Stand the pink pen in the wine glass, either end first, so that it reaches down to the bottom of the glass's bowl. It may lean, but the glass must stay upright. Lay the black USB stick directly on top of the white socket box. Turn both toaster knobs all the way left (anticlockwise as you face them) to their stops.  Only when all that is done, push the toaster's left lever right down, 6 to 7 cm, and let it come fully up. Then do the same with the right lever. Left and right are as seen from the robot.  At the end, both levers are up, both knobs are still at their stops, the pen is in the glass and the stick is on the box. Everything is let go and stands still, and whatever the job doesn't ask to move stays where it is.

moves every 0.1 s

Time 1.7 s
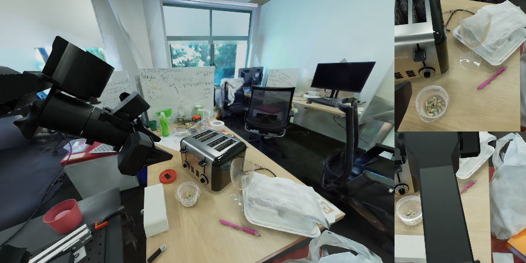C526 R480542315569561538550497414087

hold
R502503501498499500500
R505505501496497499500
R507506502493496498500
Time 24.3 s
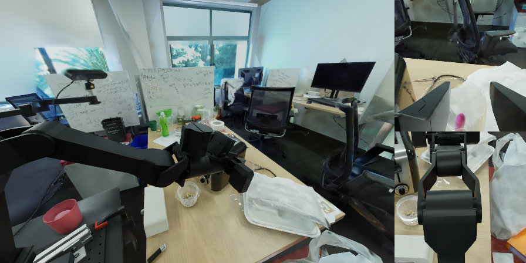C526 R534564332585526546548501412029

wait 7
R497504497498501501500
R488514489495500504500
R474528480491499509500
R460541469487498513500
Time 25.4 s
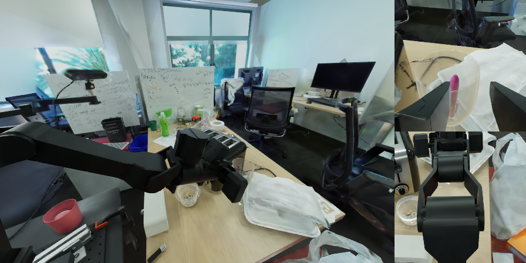C526 R527572326582537544548497412029

R446551462484497517500
R433557457483496519500
R422561456484495521500
R416561457485494521500
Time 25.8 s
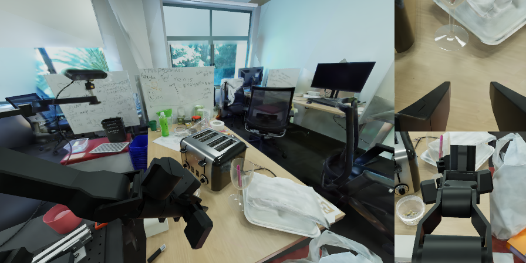C526 R503590311568562538554492416029

R413559461487493521500
R417553466490494520500
R426544473493495517500
R443532481495495513500
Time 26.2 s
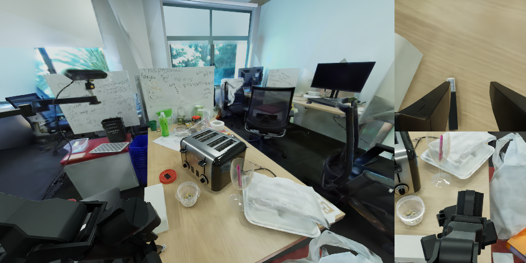C526 R467612296543584532563497423029

R465519489497497508500
R486507496499499503500
R498501499
hold
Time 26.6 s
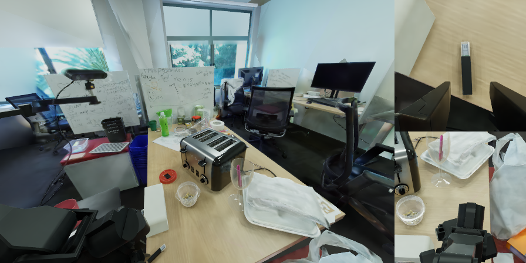C526 R461616294539587531565498424029

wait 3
R502505502
R503510503500499500500
R503512503500498500500
R503511502
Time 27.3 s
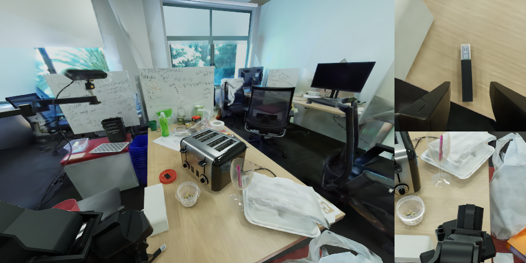C526 R462619295539586532566498425029

R502511502
R501510502
R502508502500499500500
R501506501
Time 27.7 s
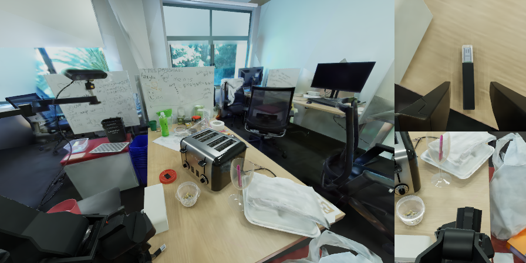C526 R463622296538586533567498426029

R501505500
R500506501
R500506501
R500506501
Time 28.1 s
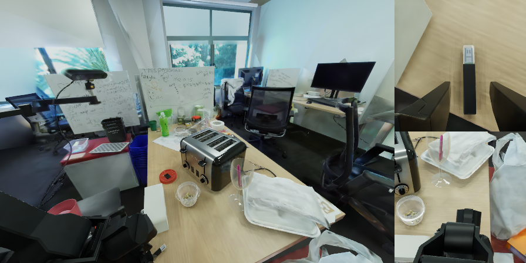C526 R463624296538586533568498426029

R501506501
R501505501500499500500
R499504500
R500503500
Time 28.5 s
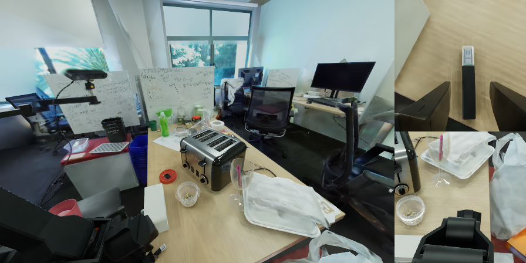C526 R464626297538586533568498426029

R500505500
R501505501
R500505500
R500504500
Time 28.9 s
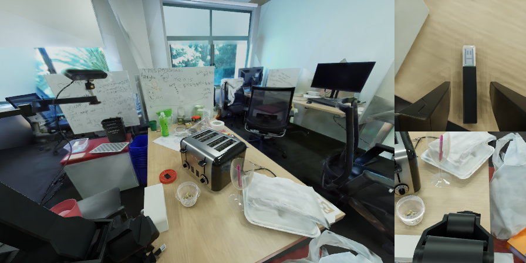C526 R464627297538586533568498427029

R500505500
R500504500
R500503500
R500503500
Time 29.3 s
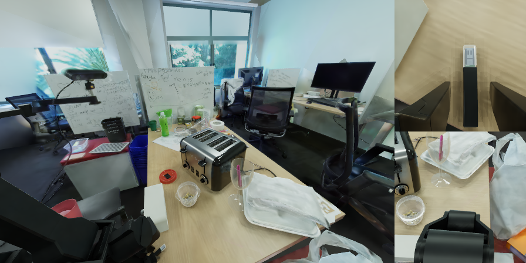C526 R465629297538586533568498427029

R500503500
hold
hold
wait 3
R500500500500499500494
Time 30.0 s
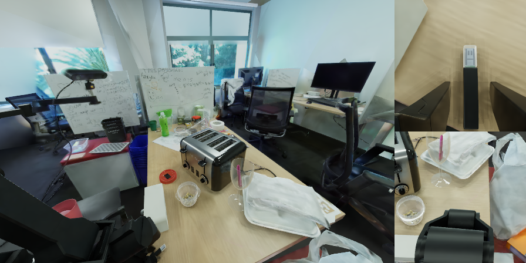C526 R465629297538586533568498427028

R499500499500499500494
R500500500500499500488
R500500500500500500491
R500499501500500500489
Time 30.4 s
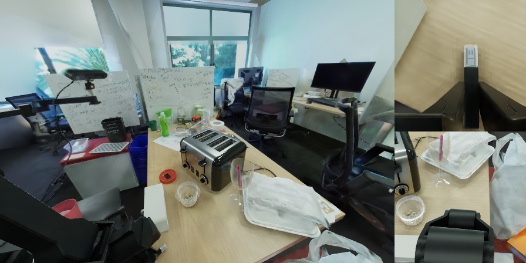C526 R465629297538586533568498427009

hold
R500494500500500500495
R501488499500501500495
R501484499500500500495
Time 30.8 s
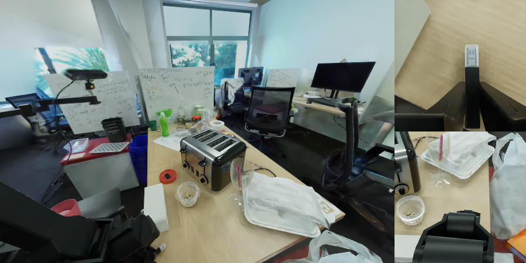C526 R464626297538587533568498427008

R501484500500500500495
R502487500500500499495
R502489498500501500504
R504488495500502500500
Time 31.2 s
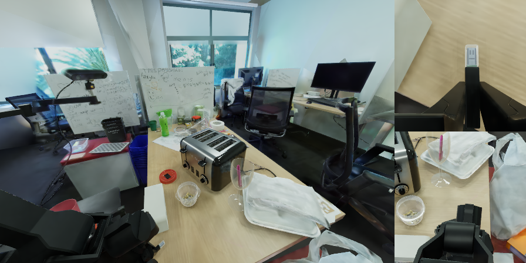C526 R465622297538586533568499427008

R506486494500503500500
R506487495500503499500
R506487495500503499500
R506487494500503500500
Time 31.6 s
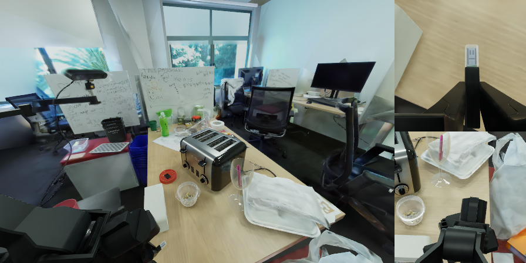C526 R467617294539586531565498424008

R506486493500503500500
R506486493500503500500
R505490496
R503494498500501499500
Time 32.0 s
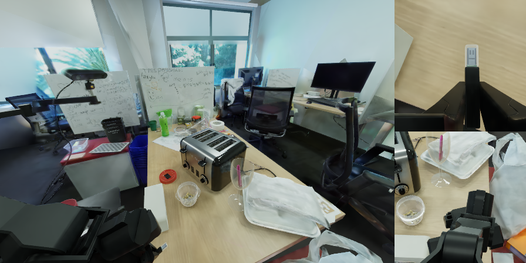C526 R469613292540587530562499421008

R501496499
R501497499
hold
hold
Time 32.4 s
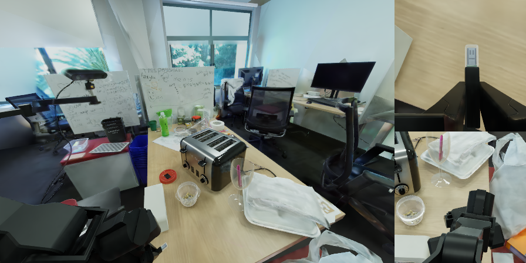C526 R469612291540586530562498421008

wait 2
R500499504
R498497515500499500500
R496495528500496501500
R493492540500495501500
